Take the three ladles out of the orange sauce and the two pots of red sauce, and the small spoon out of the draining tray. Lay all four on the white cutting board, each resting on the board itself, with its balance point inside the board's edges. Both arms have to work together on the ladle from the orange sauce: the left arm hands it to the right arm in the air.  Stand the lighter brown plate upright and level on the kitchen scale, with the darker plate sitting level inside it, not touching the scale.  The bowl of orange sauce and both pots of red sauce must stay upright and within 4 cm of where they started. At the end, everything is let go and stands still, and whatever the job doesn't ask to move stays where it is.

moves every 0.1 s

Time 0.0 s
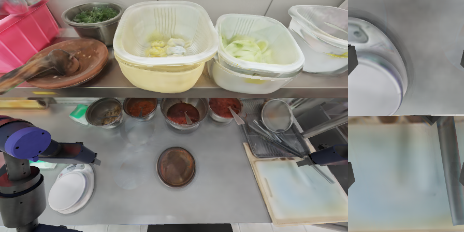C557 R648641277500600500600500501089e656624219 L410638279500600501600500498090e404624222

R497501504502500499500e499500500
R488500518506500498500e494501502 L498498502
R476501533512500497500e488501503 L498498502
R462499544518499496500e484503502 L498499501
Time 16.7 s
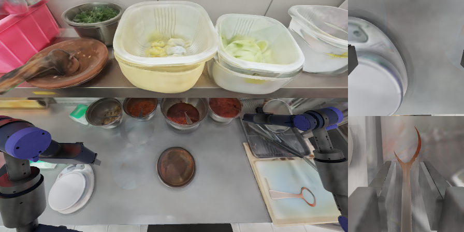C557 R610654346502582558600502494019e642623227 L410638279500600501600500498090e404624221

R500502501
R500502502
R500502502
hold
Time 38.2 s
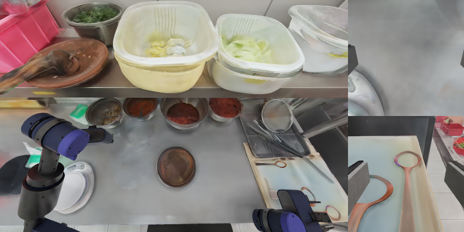C557 R643648234594533501501501400064e626634170 L420636305486595529598510516090e404621226

L541482570528495506500e501492513
L549478565529498504500e502492512
L555477556528501502500e502492511
L557478545525504501500e502493510
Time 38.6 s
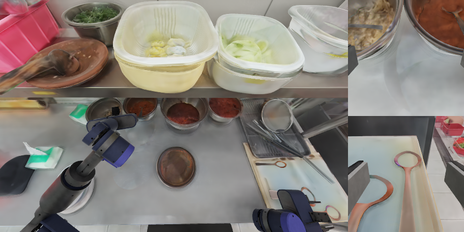C557 R643648234594533501501501400064e626634170 L439629329481576562597506523090e405618230

L554481533521506500500e502494508
L544486521515506499500e502496506
L526492511509504499500e501498503
L509497503503501500500e500499501
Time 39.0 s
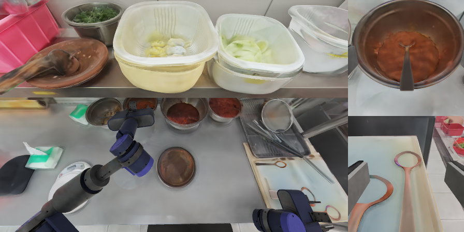C557 R643648234594533501501501400064e626634170 L458622340487559579599500516090e405616233

hold
hold
hold
hold
L500505503499500499460
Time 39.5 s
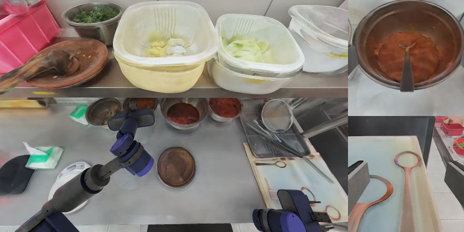C557 R643648234594533501501501400064e626634170 L457623340486560579599500517081e405616233

L499510507497500498460
L498510507497500498460
L499509507497499498472
L499510507497499499487
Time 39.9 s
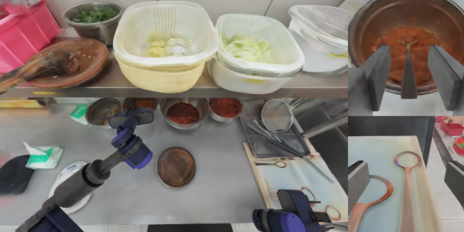C557 R643648234594533501501501400064e626634170 L456627343487563577598499518032e406616234

L498510508497500499495
L498510507497500498500
L498510507497500498500
L499510507496500498500
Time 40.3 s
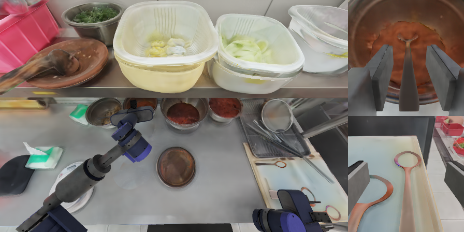C557 R643648234594533501501501400064e626634170 L456632346489568573598497518028e406615235

L499510507496499498500
L499509508497500499500
L499510507497500499500
L499510507497499498500
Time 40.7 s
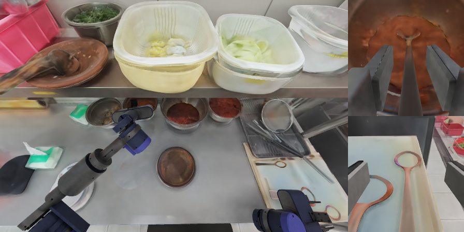C557 R643648234594533501501501400064e626634170 L455636349490571570598496519028e407614237

L499509507497500498500
L498509507497500498500
L498510507497500498500
L499510507496500499500
